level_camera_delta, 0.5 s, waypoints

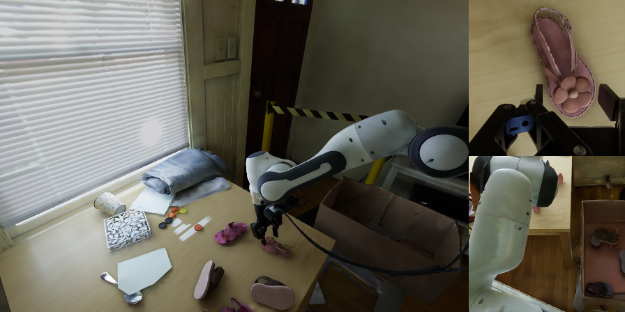R 158 721 581, 21 94 -26, -80 1 -60, 62. Camera 754, 2 52 85, 100 -3 0

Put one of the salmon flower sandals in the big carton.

R499510497501500502499
